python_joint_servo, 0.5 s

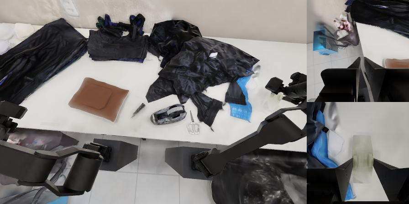R joints -49 137 128 -63 -4 -17, 360 -629 85, 26 -19 -95, -53 -85 2, 43. L joints 79 66 72 -67 0 0, 52 493 229, 10 49 -87, 98 -19 0, 9. Camera 39 -2 667, 36 2 -93, 9 -100 1
right.servo_j([-0.863, 2.388, 2.239, -1.105, -0.074, -0.290])
right.gripper.move(0.043)
left.servo_j([1.377, 1.147, 1.263, -1.161, 0.005, 0.001])
left.gripper.move(0.009)

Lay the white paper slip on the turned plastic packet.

right.servo_j([-0.524, 2.256, 2.230, -1.137, -0.060, -0.279])
right.gripper.move(0.000)
